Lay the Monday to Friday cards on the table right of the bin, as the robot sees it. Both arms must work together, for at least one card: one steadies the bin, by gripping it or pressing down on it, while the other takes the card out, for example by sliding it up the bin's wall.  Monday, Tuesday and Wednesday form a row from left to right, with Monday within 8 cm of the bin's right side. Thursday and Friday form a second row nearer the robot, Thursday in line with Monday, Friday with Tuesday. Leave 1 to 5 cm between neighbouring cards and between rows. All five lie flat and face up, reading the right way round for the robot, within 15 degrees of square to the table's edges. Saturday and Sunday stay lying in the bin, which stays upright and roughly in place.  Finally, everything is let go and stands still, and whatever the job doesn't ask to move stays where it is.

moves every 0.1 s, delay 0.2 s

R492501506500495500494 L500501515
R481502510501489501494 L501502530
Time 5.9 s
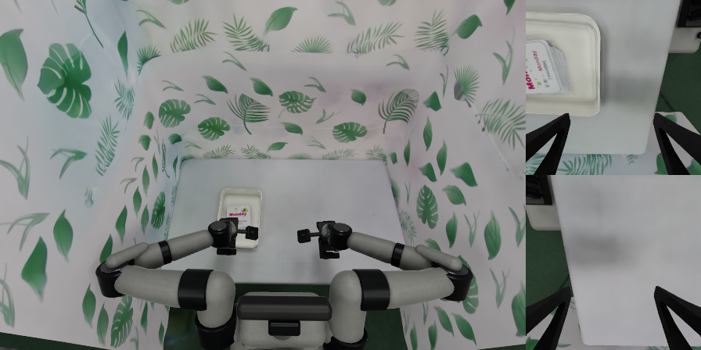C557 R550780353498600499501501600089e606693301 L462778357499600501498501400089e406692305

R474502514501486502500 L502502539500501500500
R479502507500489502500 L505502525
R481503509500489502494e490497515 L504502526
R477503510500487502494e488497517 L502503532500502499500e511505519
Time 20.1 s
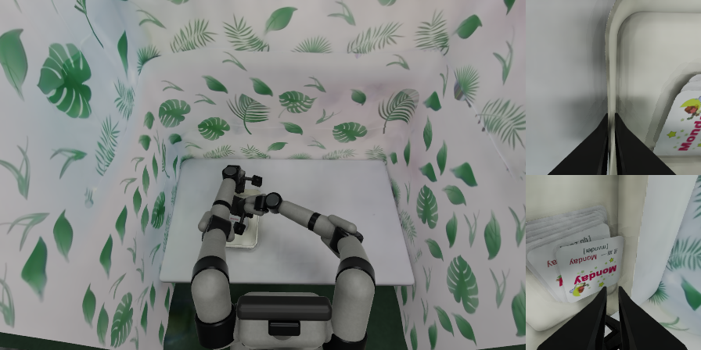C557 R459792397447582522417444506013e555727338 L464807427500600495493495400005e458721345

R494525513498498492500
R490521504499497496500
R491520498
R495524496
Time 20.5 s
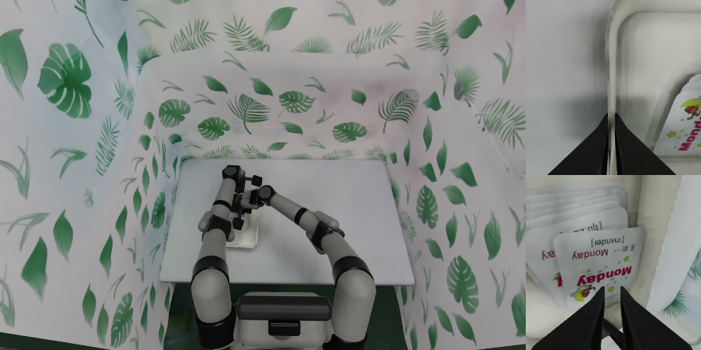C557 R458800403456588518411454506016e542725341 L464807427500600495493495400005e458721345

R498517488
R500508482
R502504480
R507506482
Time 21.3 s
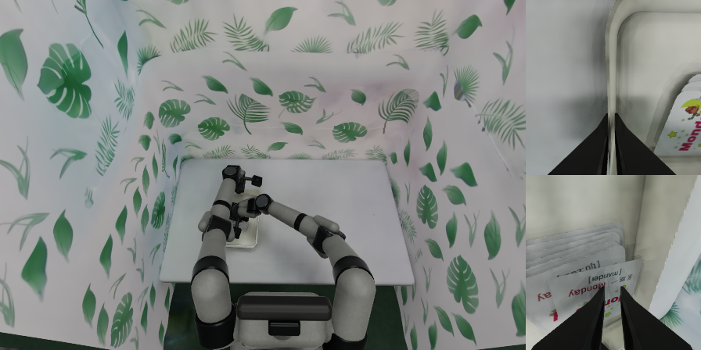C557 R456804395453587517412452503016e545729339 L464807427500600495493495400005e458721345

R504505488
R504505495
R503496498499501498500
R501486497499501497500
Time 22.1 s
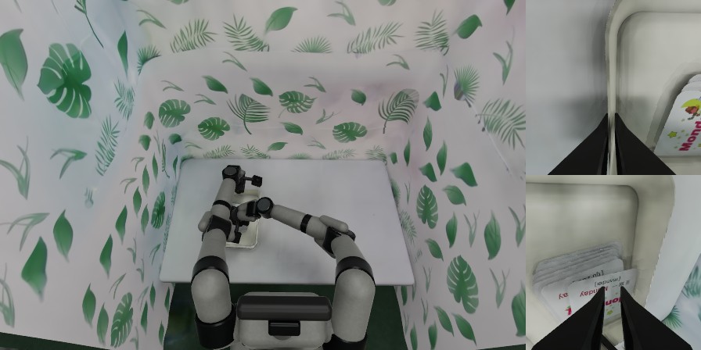C557 R458798388460591516409459505016e552727339 L464807427500600495493495400006e458721345

R504505499
R503505498
R503505498
R503505498
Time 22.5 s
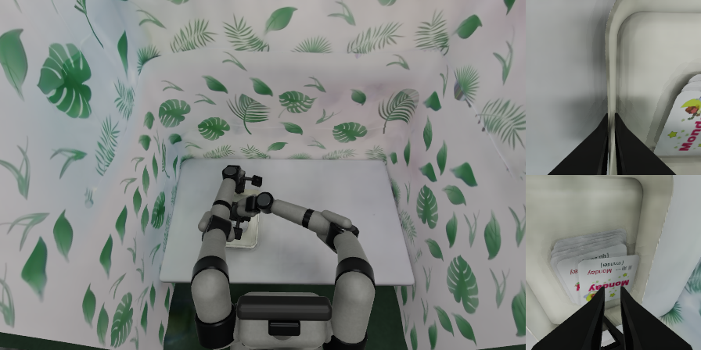C557 R461793390466592517407465504016e553722340 L464807427500600495493495400006e458721345

R502504498
R501503499
hold
hold
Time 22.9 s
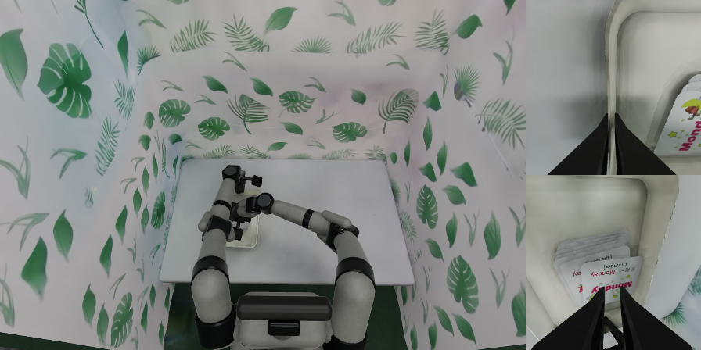C557 R461794389467593517406466505016e553723340 L464807427500600495493495400006e458721345

hold
R494505513502500504500
R489510526504501508500
R487512530504501510500
R485510523503500509500
R485513518503499508500
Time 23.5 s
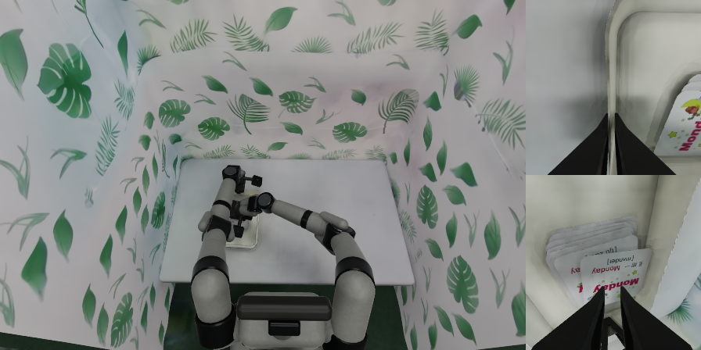C557 R462799396464591521408462507016e550724340 L464807427500600495493495400006e458721345

R490518508501499505500
R493520499
R494510490
R498507483
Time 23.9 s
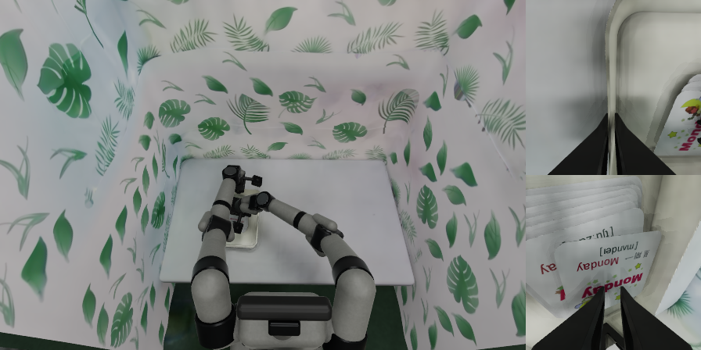C557 R459805404458587525411455506016e543727340 L464807427500600495493495400006e458721345

R499505478
R503505481
R504505483
R504505484
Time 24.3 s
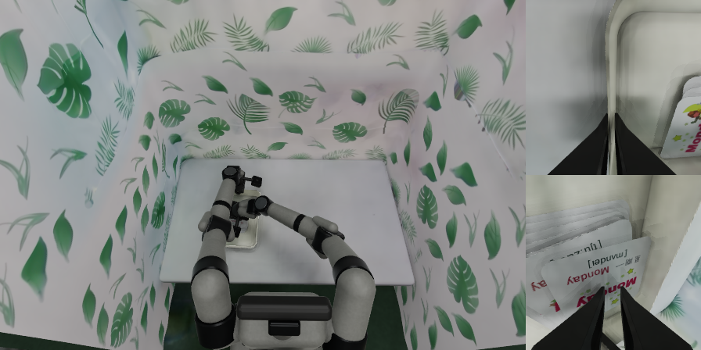C557 R456805399455586524412452504017e544729339 L464808427500600494493494400006e458721345

R504504483
R504504483
R503504489
R503503495
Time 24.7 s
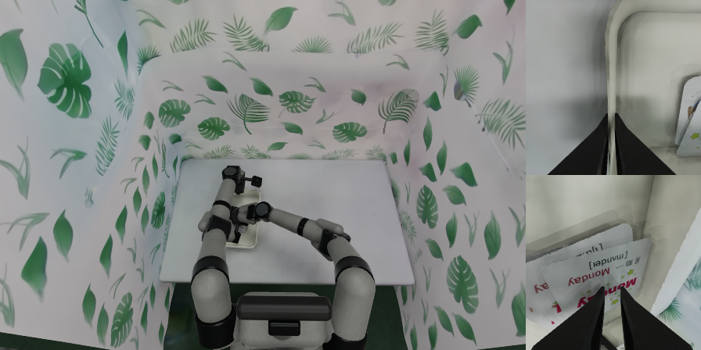C557 R456805393455586524412452504017e549730338 L464808427500600494493494400006e458721345

R504492498500500496500
R506483499500500493500
R507485501500499491500
R507490505500500491500
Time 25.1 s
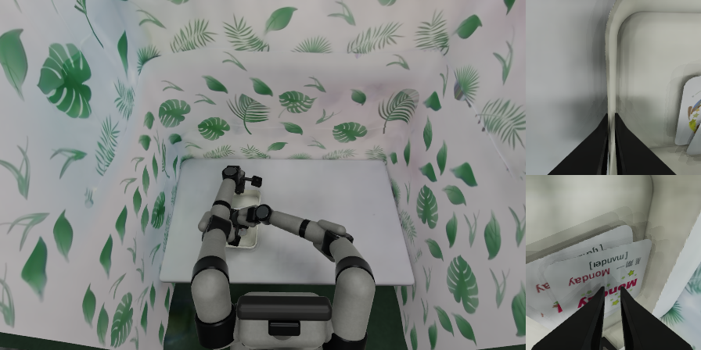C557 R457805389458588523411455505017e551730337 L464808427500600495493495400006e458721345

R509496500497499490505
R510498497495498489505
R511497496494496488506
R511496497494496489500
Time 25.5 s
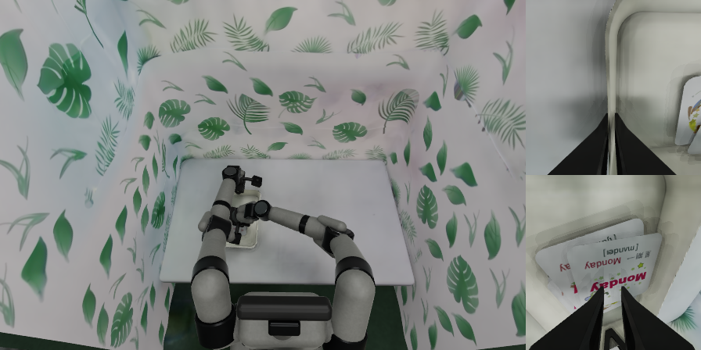C557 R461803389470593520405469508019e550726339 L464808427500600495493495400006e458721345

R508496498496497492500
R506494500497498495500
R505495500497498495500
R505496501497498495500
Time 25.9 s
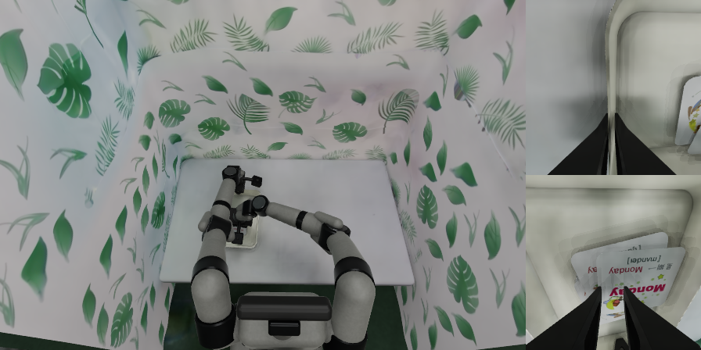C557 R466804387484598511402483506023e547723340 L464808427500600495493495400006e458721345

R503495501498498496500
R503495500498498497500
R504495500498498497500
R504496501497498497500
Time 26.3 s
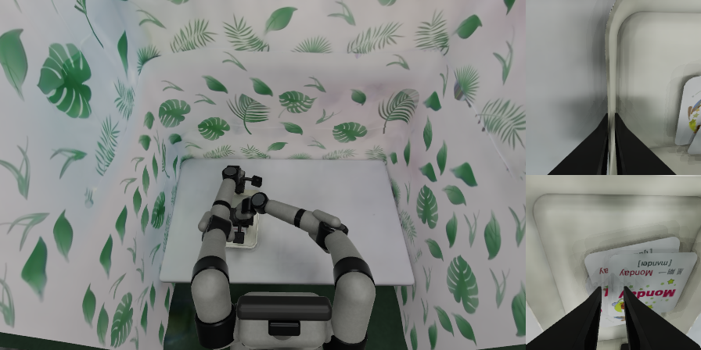C557 R468804386490599506401490506023e545722341 L464808427500600495493495400006e458721345

R501495501
R499495502
R498495502
R498495502
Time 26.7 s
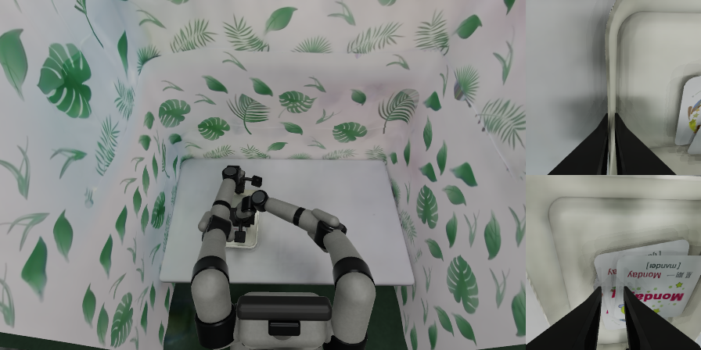C557 R470804385494600503400494505023e544721341 L464808427500600495493495400006e458721345

R498495501
R498495501
R499497502
hold
hold
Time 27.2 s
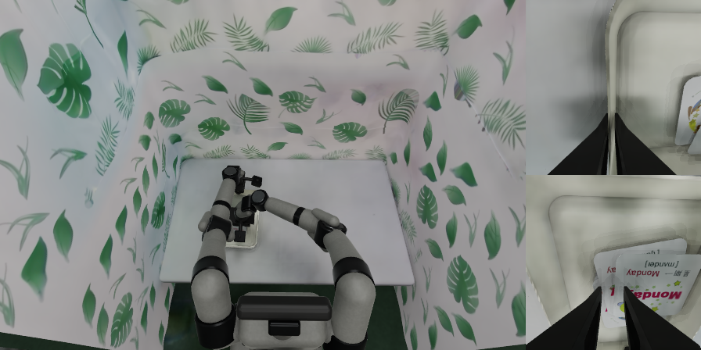C557 R470803386494600503400494505023e544721341 L464808427500600495493495400006e458721345

hold
hold
R496506501499496498500
R493513502497491497500
R491512500498493498500
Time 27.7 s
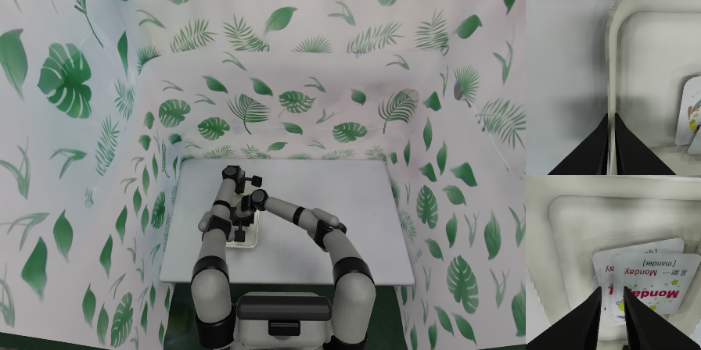C557 R470803386494600503400494503023e543721341 L464808427500600495493495400006e458721345

R491508495
R493504495499499502495
R496504498500500502495
R495504499499500505500
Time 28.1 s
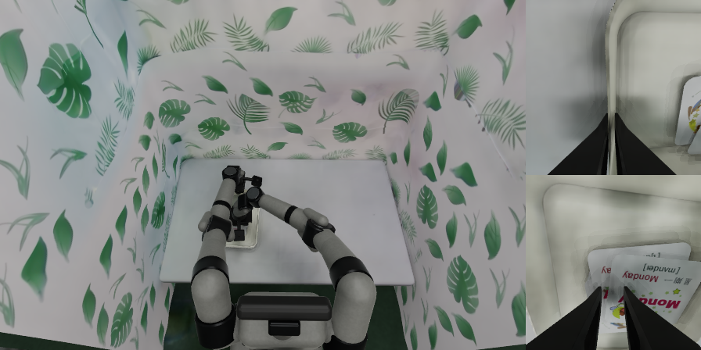C557 R468806387497600501400497496023e535720341 L464808427500600495493495400006e458721345

R494504499499501508500
R492504500499500506500
R492504500
R493503499
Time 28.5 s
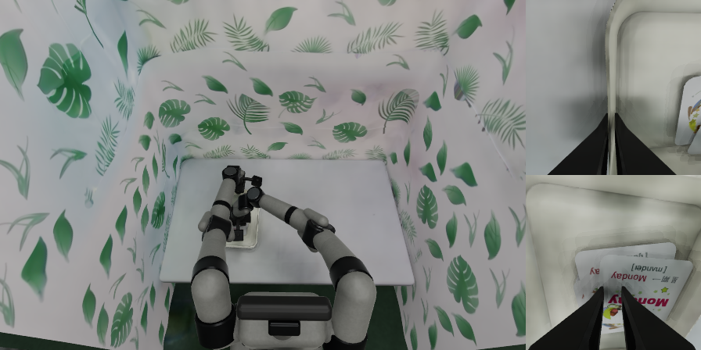C557 R465806387491600500401491496019e535721341 L464808427500600495493495400006e458721345

R492501497
R497500498
R499500499
R500498498
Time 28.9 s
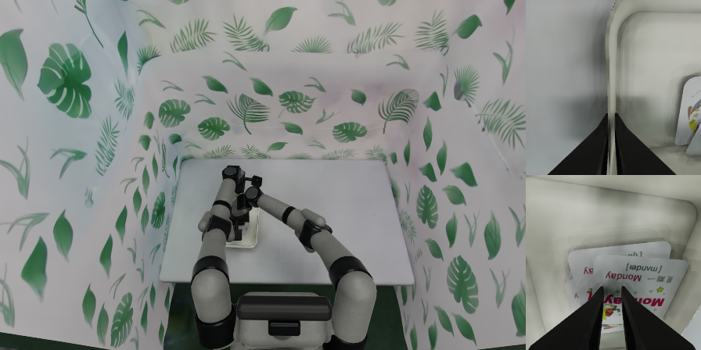C557 R463806387490599500401490496019e533721341 L464808427500600495493495400006e458721345

R500497498
R499496499
R503496502
R503494501503501501500
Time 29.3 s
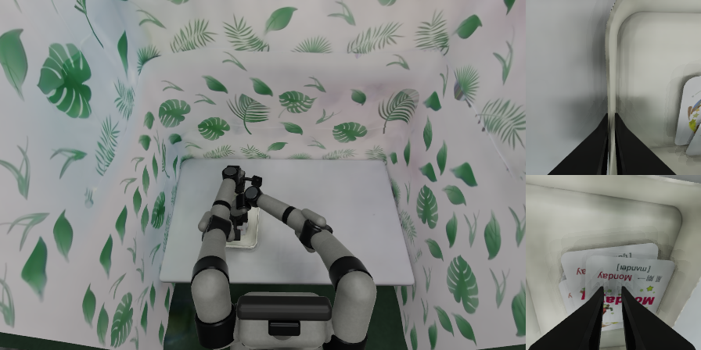C557 R462804387487599499401487495019e534721341 L464808427500600495493495400006e458721345

R503493500506501504500
R504494500511503506500
R504496501515504506500
R502495499517506505500
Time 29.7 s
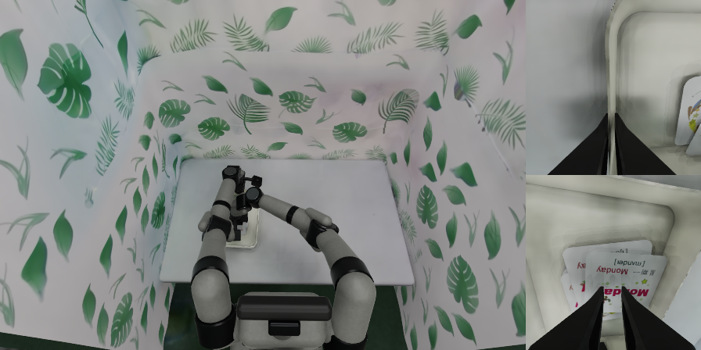C557 R461801386484599506401485495019e540721341 L464808427500600495493495400006e458721345

R501494500517509505500
R500493500511511506500
R500495501505512506500
R499496502502512508500
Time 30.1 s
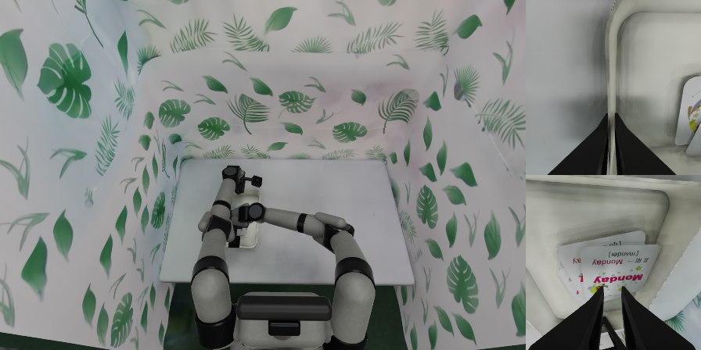C557 R461797386479594528402478499019e551722340 L464808427500600495493495400006e458721345

R498498498501510510500
R499499497500502514500
R498498497500495517500
R499499499500496516500
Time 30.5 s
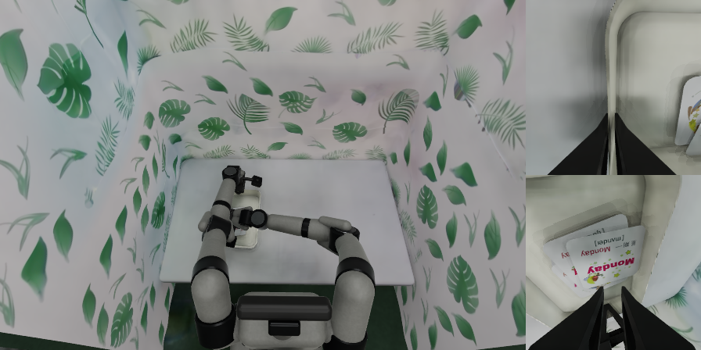C557 R459793387471589535407466511019e556725338 L464808427500600495493495400006e458721345

R496496501500499515500
R493498499500499514494
R492500497500499514494
R493501497499500511491
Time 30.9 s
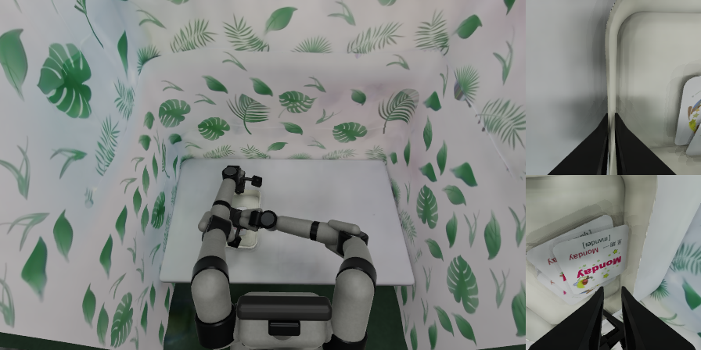C557 R458792387452581535416447506018e561727336 L464808427500600495493495400006e458721345

R496503499499500507492
R498501499500500503494
hold
R507491498500500503500
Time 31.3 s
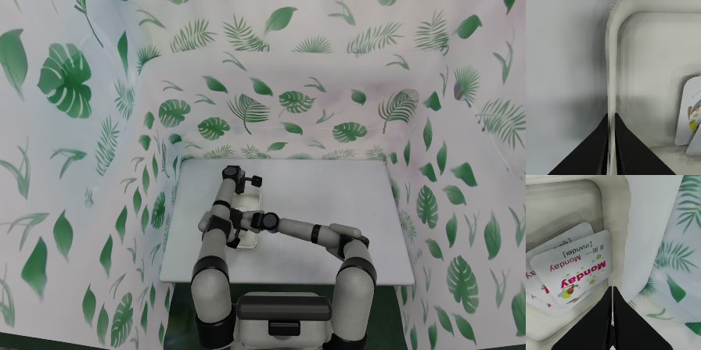C557 R455791387442574534423436505001e563730334 L464808427500600495493495400006e458721345

R513481498500500506500
R522475498500501507500
R527474499501501507500
R518484499501501505500
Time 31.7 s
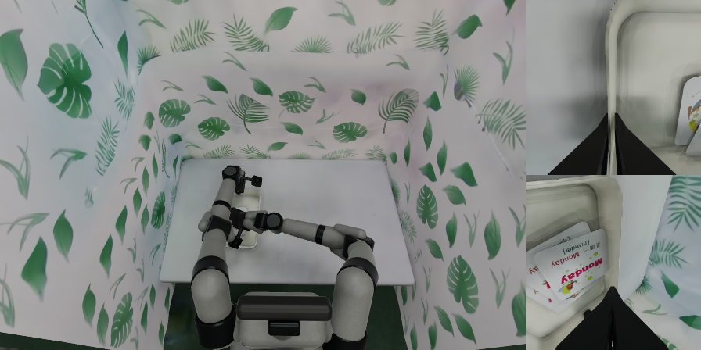C557 R458787385438571533426433505000e567729333 L464808427500600495493495400006e458721345

R509496502
hold
hold
hold
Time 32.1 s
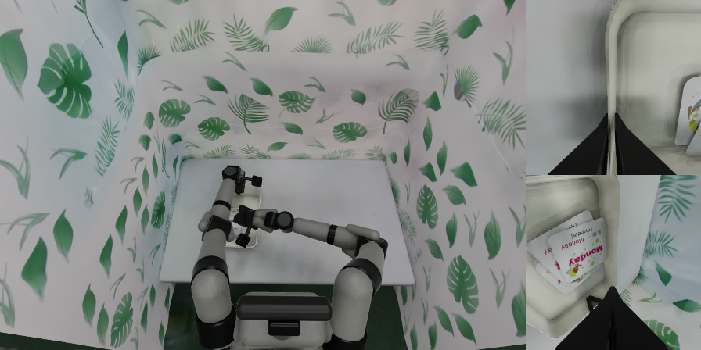C557 R464782385435568534429429505000e574726331 L464808427500600495493495400006e458721345

hold
hold
R508501503498498493509
R516502504496495485509
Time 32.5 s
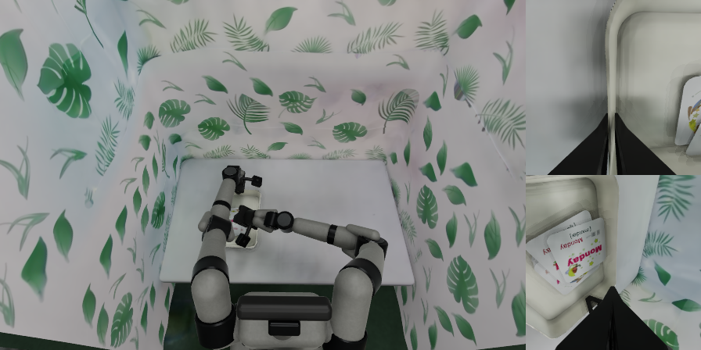C557 R464781385434567535430429505000e574725332 L464808427500600495493495400006e458721345

R519502506496493481514
R515500507497493482508
R511504502496493483510
R509504501496494484507
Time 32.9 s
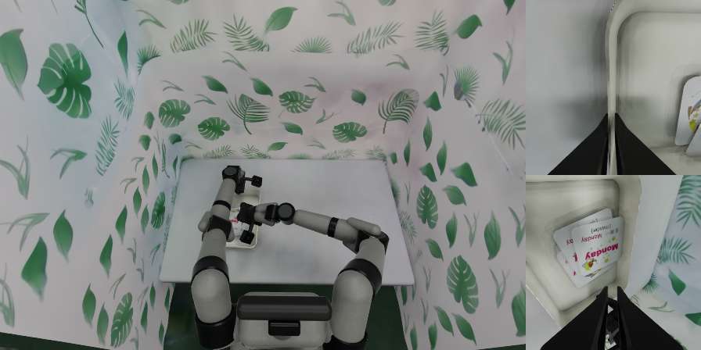C557 R469782386445579527418442504011e573720334 L464808427500600495493495400006e458721345

R506505502496494485508
R505506502496494486505
R503507501496495487506
R502507499496496487500
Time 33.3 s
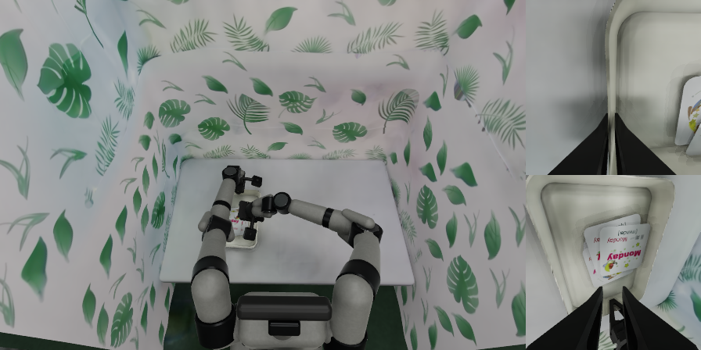C557 R473785386462591517408461501022e567715338 L464808427500600495493495400006e458721345

R500508499495497487500
R499509499495497488500
R495514500495497489500
R492518499496498491500
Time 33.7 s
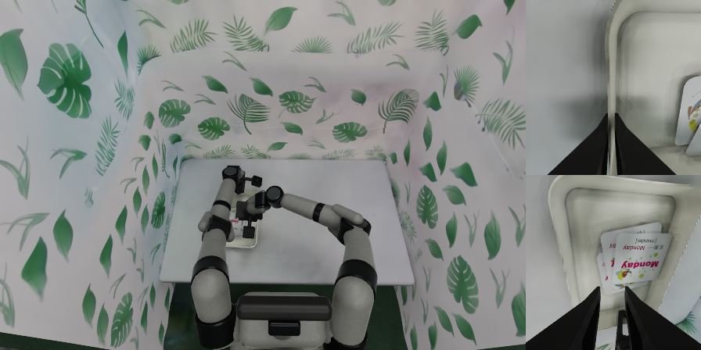C557 R474790387478597509403477500026e559714340 L464808427500600495493495400006e458721345

R492512498497498494500
R493512495498498496500
R495512499499499496500
R496513500498499496500
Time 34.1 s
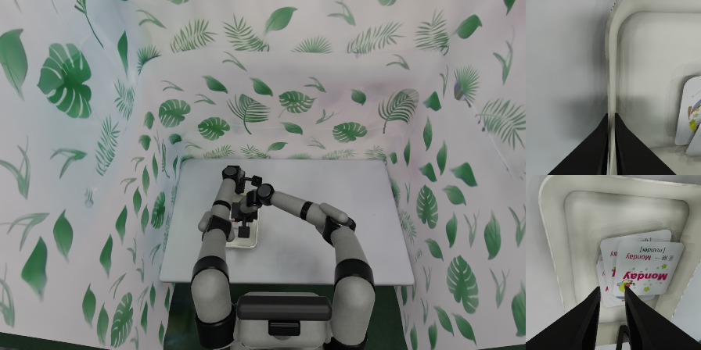C557 R471795387487599504401487500026e549715342 L464808427500600495493495400006e458721345

R495510498498498497500
R496508498
R498507498
R499506499499499498500
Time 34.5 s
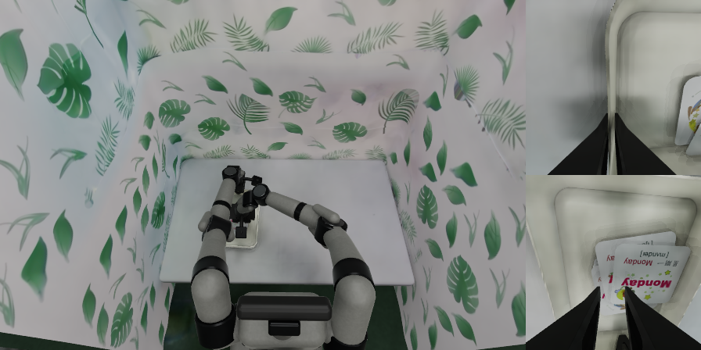C557 R469799387490600502400490500026e544717342 L464808427500600495493495400006e458721345

R498505499
R497505498
R498506498499498498500
R500505499
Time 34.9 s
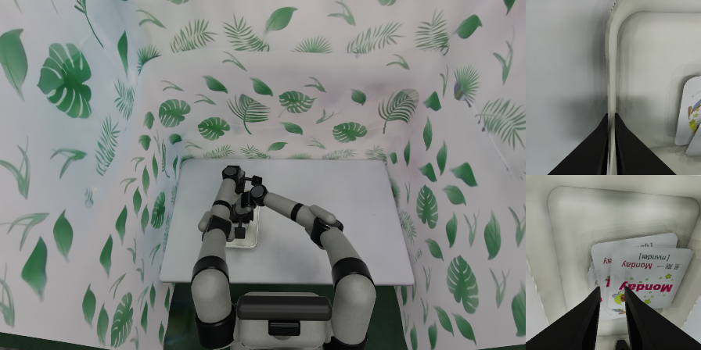C557 R468801387492600501400492500026e541718342 L464808427500600495493495400006e458721345

R500502498
R501501498
R502501498
R502501498
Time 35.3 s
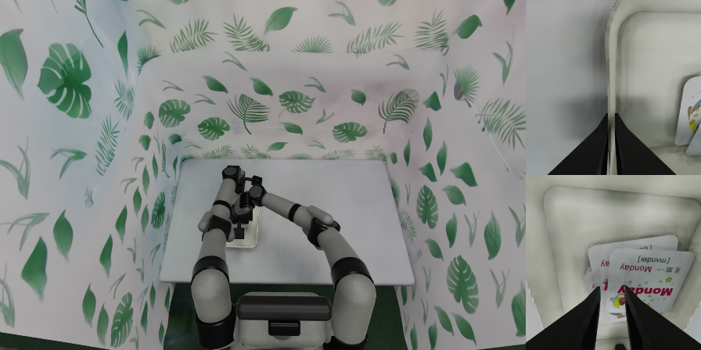C557 R468802387493600501400493500026e539718342 L464808427500600495493495400006e458721345

R502501498
R502501499
R501501499
hold
hold
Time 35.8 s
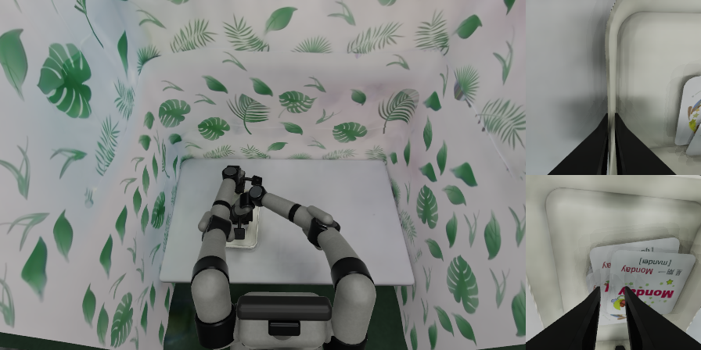C557 R468802387493600500400493499026e539719342 L464808427500600495493495400006e458721345

R498507500500499498500
R497512500500498497500
R495511498500498497500
R494507498
R495505499
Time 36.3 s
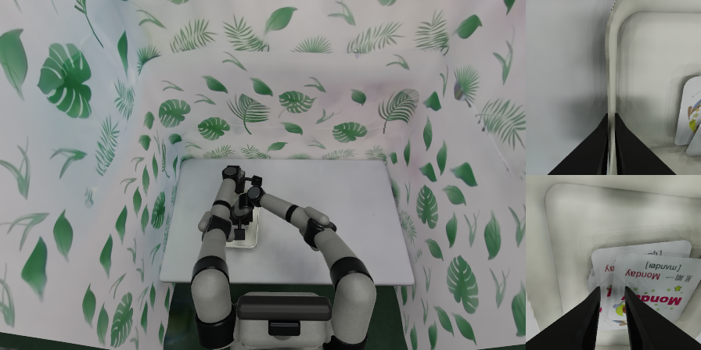C557 R468805387497600501400497497026e536719341 L464808427500600495493495400006e458721345

R498504500499500502494
R499502500499500503494
R497503500499500506495
R494503500499500508500
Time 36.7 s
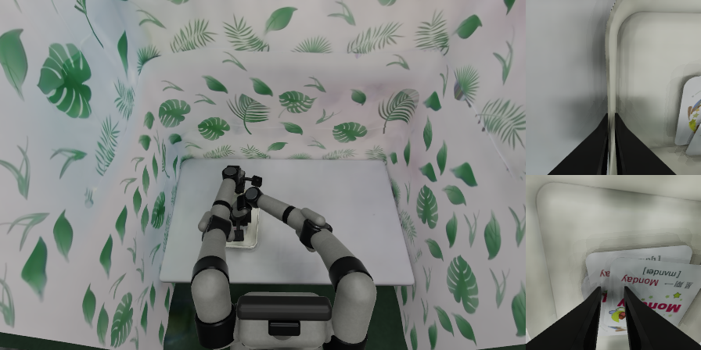C557 R467807387497600501400497496022e533720341 L464808427500600495493495400006e458721345

R495503500499500506500
R495502500
R493502500500499501500
R493503500
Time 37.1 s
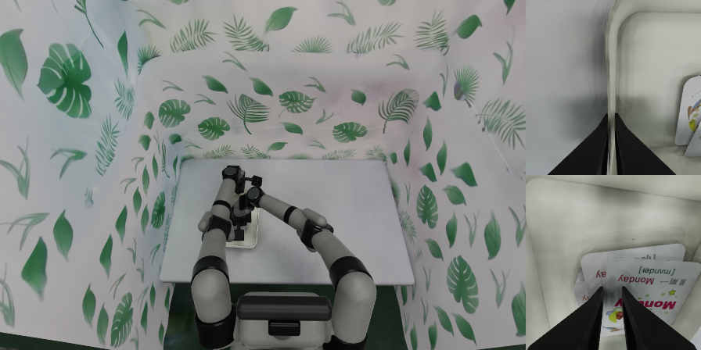C557 R466807387491600500401491496020e534720341 L464808427500600495493495400006e458721345

R492503500
R493503499
R494502499 L502500499
R495503499 L503500499
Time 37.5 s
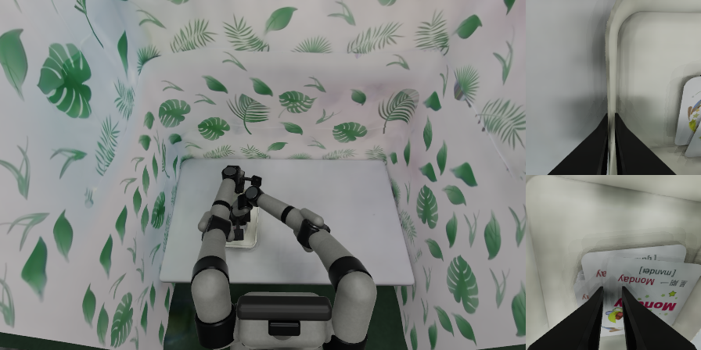C557 R465807388492600500401492494020e531720341 L463808427500600495493495400006e458721345

R495502499 L503500499
R496502498 L503500499
R496503498 L503499500
R496503499 L503499500
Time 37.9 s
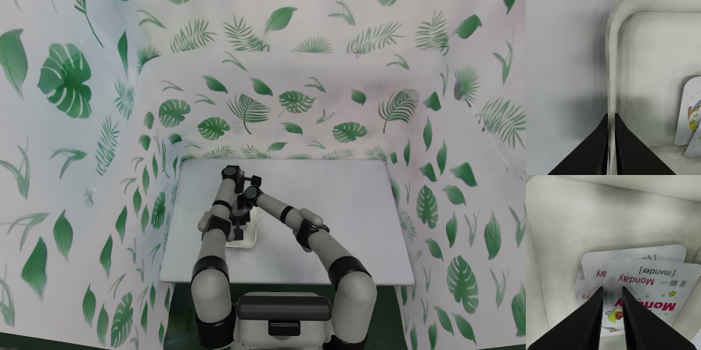C557 R465807388492600500401492494020e531720341 L463807427499600495493495400006e458721345

R496502499 L504499500
R496502499 L504499500
R496503499 L504500499
R496502499 L503501499
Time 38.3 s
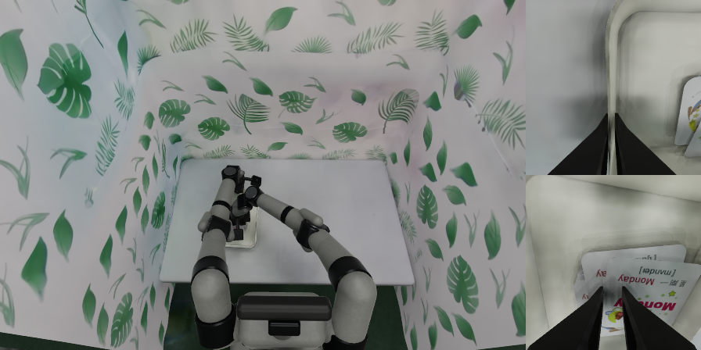C557 R465807388492600500401492494020e531720341 L463807427499600495493495400006e458722345

R496503498 L503501499
R496503498 L502499501
R495502499 L502499501
R494501499 L502499501
R494500498 L502499501
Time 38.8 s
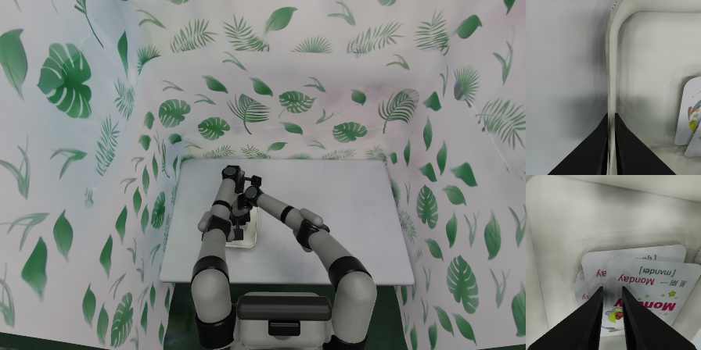C557 R465807388492600500401492494020e531720341 L463807427499600495493495400006e458721345

R495499498 L503500500
R496498499 L502500500
R496495500 L502500500
R495493500
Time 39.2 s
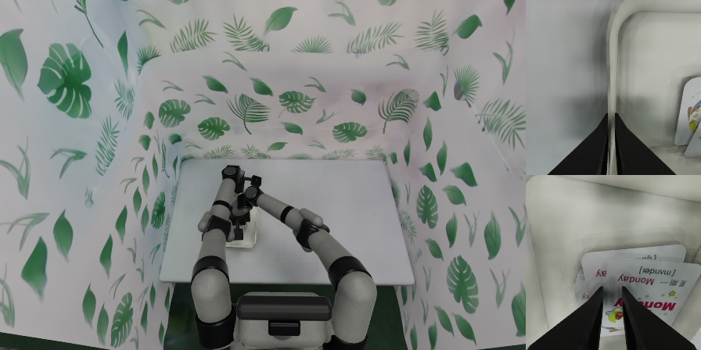C557 R465807388492600500401492494020e531720341 L463807427499600495493495400006e458722345

R495491500
R495488499503500505500
R495485500506500507500
R494486499511502509500
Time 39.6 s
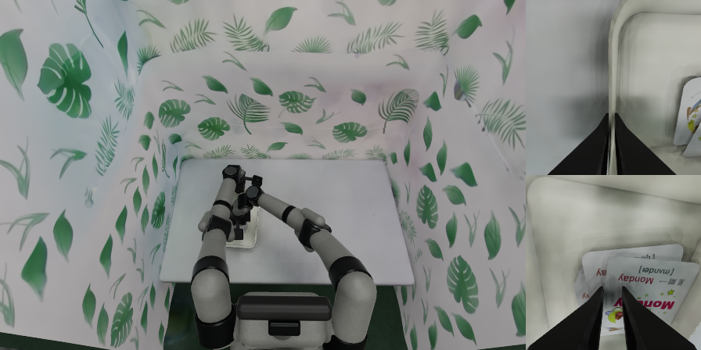C557 R465805388491600500401491495020e534720341 L464807427500600495493495400006e458722345

R494487499515503509500
R493487498516506509500
R492487498517507508500
R491489499511510507500
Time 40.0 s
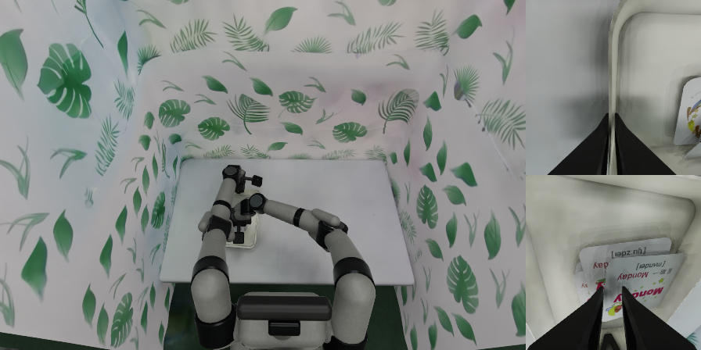C557 R464801387483597517401484496020e546721341 L464807427500600495493495400006e458722345

R491490499505511507500
R491490499502511510500
R491490498501509513500
R492492497500501517500
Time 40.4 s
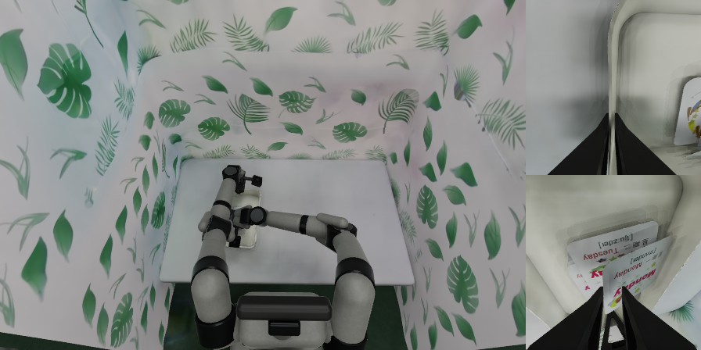C557 R463797388480592533403477507020e553722339 L464807427500600495493495400006e458722345

R496495500500495517500
R500497503500496516500
R497495503500499515500
R493497500500500515494
